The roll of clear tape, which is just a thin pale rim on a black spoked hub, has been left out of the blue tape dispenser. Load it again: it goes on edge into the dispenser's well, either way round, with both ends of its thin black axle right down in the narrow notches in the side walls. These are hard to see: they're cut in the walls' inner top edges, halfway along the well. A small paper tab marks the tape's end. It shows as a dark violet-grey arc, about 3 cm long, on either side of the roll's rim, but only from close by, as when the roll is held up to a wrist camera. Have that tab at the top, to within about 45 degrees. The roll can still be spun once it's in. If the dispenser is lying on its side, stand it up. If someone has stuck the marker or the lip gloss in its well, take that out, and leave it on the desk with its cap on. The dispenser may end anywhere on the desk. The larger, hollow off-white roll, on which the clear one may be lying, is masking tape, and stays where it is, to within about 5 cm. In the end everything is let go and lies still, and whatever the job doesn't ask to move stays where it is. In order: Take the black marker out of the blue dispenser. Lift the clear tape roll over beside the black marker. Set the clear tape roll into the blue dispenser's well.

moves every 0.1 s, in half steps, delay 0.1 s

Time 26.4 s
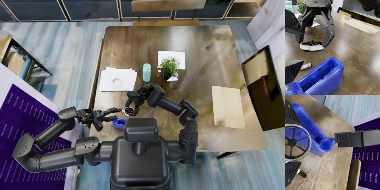C562 R475779358447577464461515591080e577744335 L460767351577552537464583458059e365701269

R485488491492500507490 L498504496504502494500
R487490491492500507490 L498504498504500494500
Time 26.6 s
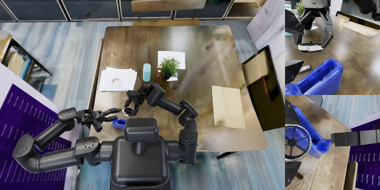C562 R473778357445575462460517590080e577745335 L459767351578550537466585459059e365701269

R489492491492498505490 L502502496504500494500
R489492491494498504490 L500504496504500496500
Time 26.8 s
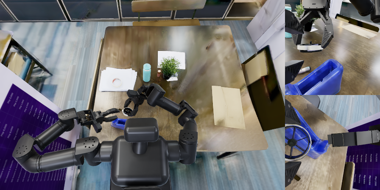C562 R472777356444573460460519590080e576745335 L460767351580547538468586461059e365701269

R487490493494498506490 L500502498504502494500
R490492495494500504490 L498502498
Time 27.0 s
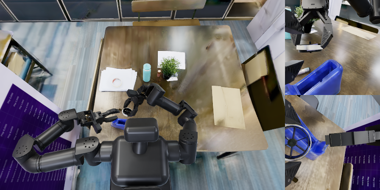C562 R471776356443571458459519589080e575746335 L460767350581544538470588462059e365701269

R494498496e502494504 L500504498
R498500496e504494504
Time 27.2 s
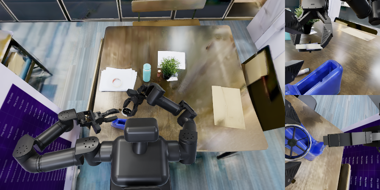C562 R470775355442570457459520589080e575746335 L459767350581544538470588462059e365702269

hold
hold
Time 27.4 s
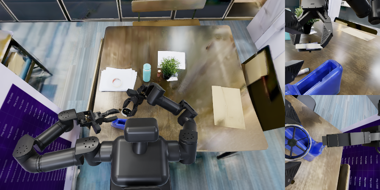C562 R470775355442570457459520589080e575745335 L460767350581544538470588462059e365702269

hold
L527514510500500500482
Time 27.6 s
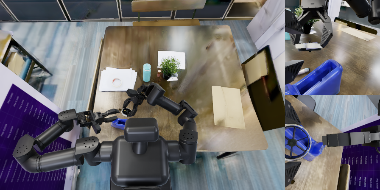C562 R470775355442570457459520589080e575745335 L460767350581544538470588462059e365702270

L550524523498498500482
L551522517496500498487
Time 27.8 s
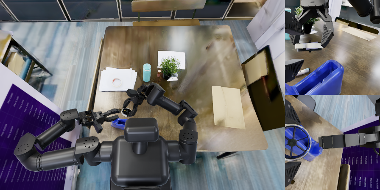C562 R470775355442570457459521589080e575745335 L464770353581544539470588462046e365704273

L533514508
L520512507
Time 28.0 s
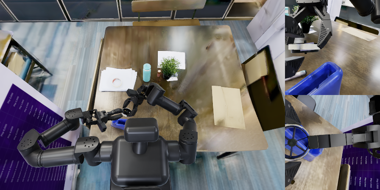C562 R470775355442570457459521589080e575745335 L468771354581544538471587461042e365706277

L514508505
L508504501
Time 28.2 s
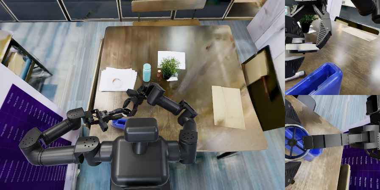C562 R470775355442570457459521589080e575745335 L470772355581544538471587461042e365706279

L502502500500500500467
L502502500500500500467
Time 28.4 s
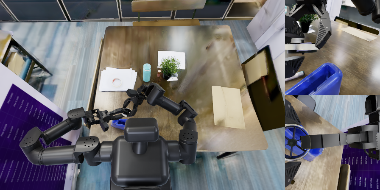C562 R470775355442570457459521589080e575745335 L470772355581544538471587461037e365707279

L500502500500500500476
L502500500500500500488
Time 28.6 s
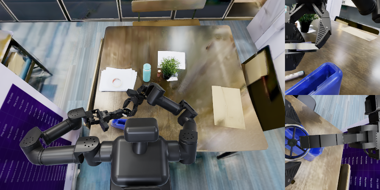C562 R471776355442570458459520589080e575745335 L470772355581544538471587461021e365707279

L500500500500500500488
L500498500500500500488
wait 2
R500500500500500502521
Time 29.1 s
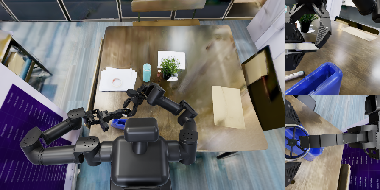C562 R471776355443570457459520589080e576745335 L470772355581544538471587461021e365707279

R500500500500500502521
R500500502500500500517
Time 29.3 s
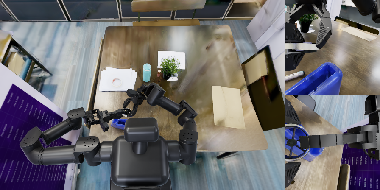C562 R471776355442569457459521589093e576745335 L470772355581544538471587461021e365707279

R500498502500500500508
hold
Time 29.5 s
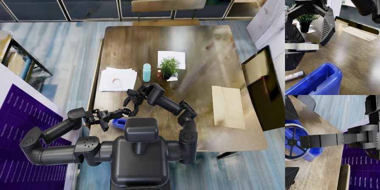C562 R471776355442570457459520589101e576745335 L470772355581544538471587461021e365707279

hold
hold
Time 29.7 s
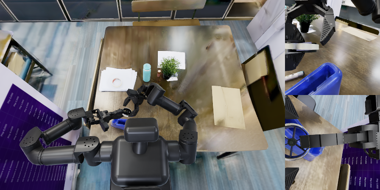C562 R471776355442570457459521589101e576745335 L470772355581544538471587461021e365707279

hold
R500494502
R502488506
R511466517 L498502496486496507490
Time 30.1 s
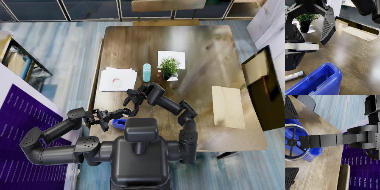C562 R471775355442569457458521589101e576745336 L470772355581544538471587461021e365707279

R518452525 L498502494475490512490
R514464523 L502496498487494509490
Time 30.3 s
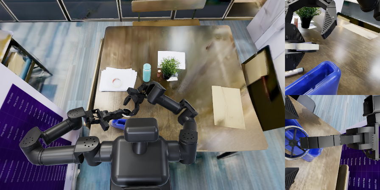C562 R472770357442569456458521588101e576743337 L470773354577552536469581451021e365706279

R507488512e511480511 L500496496485494509490
R502500504e511484507 L496498496473490514490
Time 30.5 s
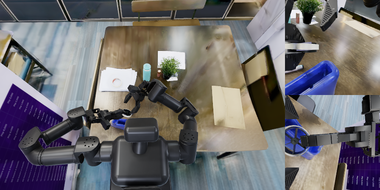C562 R473768358442569457458520589101e576741338 L470773353576555535467579448021e365706279

R502502506 L500496494471488516490
L502494494473490516490
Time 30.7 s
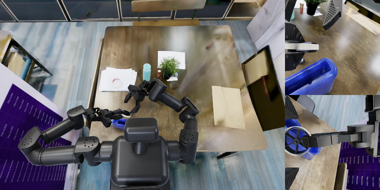C562 R473768358442569457459521589101e577740339 L468773353569565531466567435021e365706279

L503494490473490514490
L501494492473488514490
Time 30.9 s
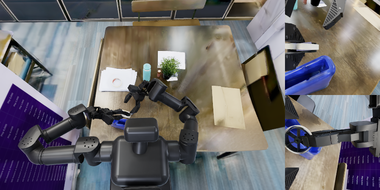C562 R473768358442569457459521589101e577740339 L468773351564572526465557426021e365706281

L501494486471490516490
L501494486473490516490
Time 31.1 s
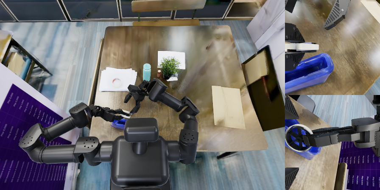C562 R473768359442569457459521589101e577740339 L468773349559579519465546418021e365707285

L503494486475488516490
L501494482473488516490
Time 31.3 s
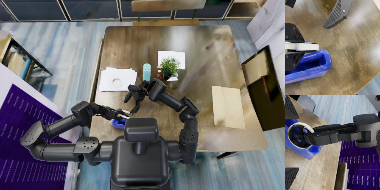C562 R473768359442569457459521589101e577740339 L467773348553584513467535412021e366708289

L501494482475490514490
L501494488481490511490
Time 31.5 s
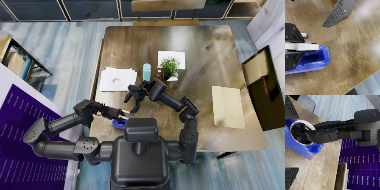C562 R473768359442569457459521589101e577740339 L467773345548588506470523408021e367709294

L501496490485492509490
Re506490504 L501496490485494509490
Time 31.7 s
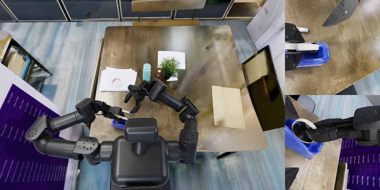C562 R473768359442569457459521589101e578739339 L467773344544590502472516405021e368709298

Re506490504 L501498488483492509490
L499496490483492509490
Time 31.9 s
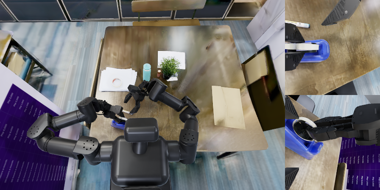C562 R473768359442569457459521589101e578739339 L467773342541591497475508404021e370710301

L500496494488494507490
hold
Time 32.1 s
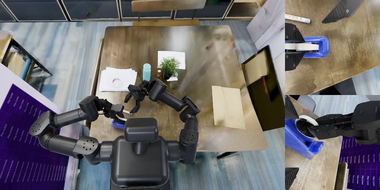C562 R473768359442570457459520589101e578739339 L467773341539592493477503403021e371710304

hold
hold
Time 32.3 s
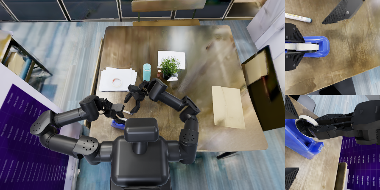C562 R473768359442569457459521589101e578739339 L467773341539592493477502403021e371710305

hold
hold
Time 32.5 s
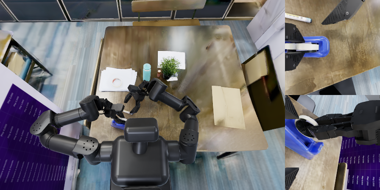C562 R473768358442569457459521589101e578739339 L467772341539592493477503403021e371710305

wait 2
L500526502
L500546504500498500490
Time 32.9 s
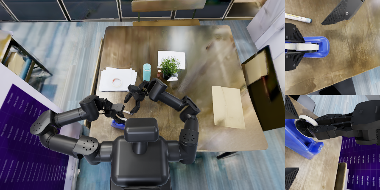C562 R473768359442569457459521589101e578738339 L467774342539592495477504403021e371711305

L502552494496496500490
L502542494
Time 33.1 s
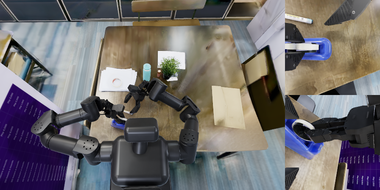C562 R473768359442569457459521589101e578738339 L467779342539592495479504402021e371712305

L502526494
L502522494
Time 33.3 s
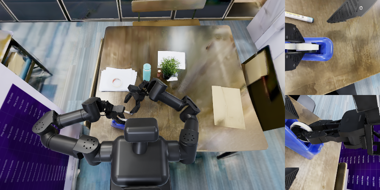C562 R473768359442569457459521589101e578738339 L467782342539592495479503402021e371713305

L502522496
L500516494
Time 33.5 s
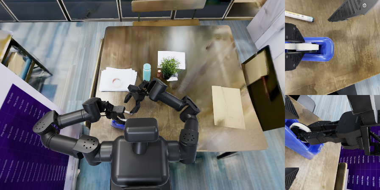C562 R473768359442569457459521589101e578738339 L467784342539592495479503402021e372714305

L500514494
L500514496
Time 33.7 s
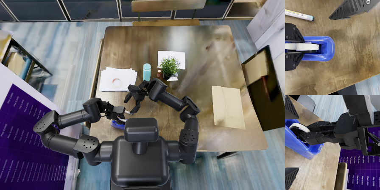C562 R473768359442569457459521589101e578738339 L467785342539592495479503402021e372715305

L500516496
L502516496
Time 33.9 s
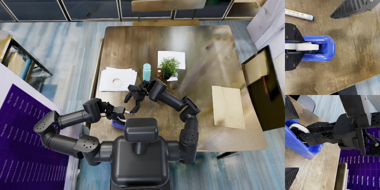C562 R473768359442569457459521589101e578738339 L467786342539592495479503402021e372715305

L502514494
L502518494
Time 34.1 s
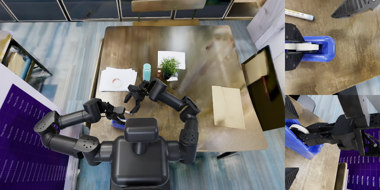C562 R473768359442569457459521589101e578738339 L467786342539592495479504402021e372715305

L502518494
L501516492
